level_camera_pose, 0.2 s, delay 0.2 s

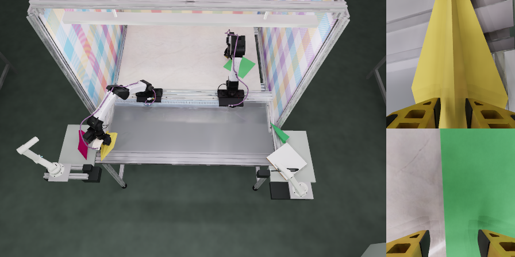R 308 1679 1489, 9 99 14, 78 1 -62, 44. L -582 1668 734, 5 99 -14, -97 8 24, 24. Camera 1700, 0 89 45, 100 0 0
R577920622509599514578501438044 L355917433505599486403508524024

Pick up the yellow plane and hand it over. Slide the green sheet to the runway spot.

R576924621510599512578500438044 L354921436507599489404510526024
